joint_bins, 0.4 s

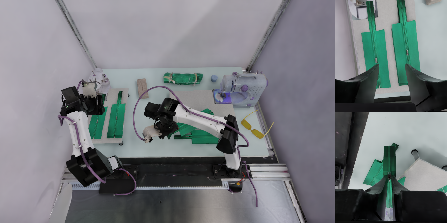R joints 65 113 112 -86 -2 -54, 168 15 177, 0 6 -100, 87 49 3, 8. L joints 27 70 66 -48 21 25, 287 405 210, 69 -6 -72, -8 -100 0, 54. Camera -183 19 958, 51 2 -86, 0 -100 -2

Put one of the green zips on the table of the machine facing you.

146 143 147 126 128 97 6 128 128 128 128 128 128 158
